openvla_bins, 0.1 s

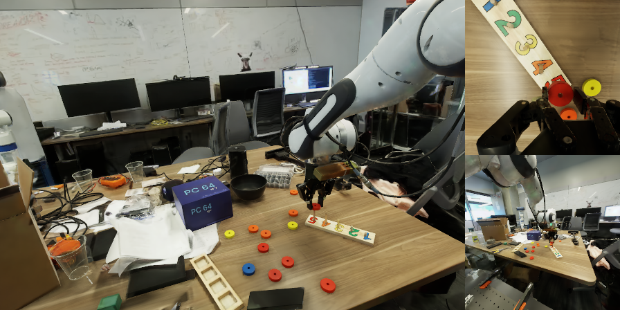R 292 176 799, 9 95 31, -95 18 -25, 36. Camera 538, -9 -94 -33

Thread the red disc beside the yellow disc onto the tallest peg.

128 128 128 128 128 128 0
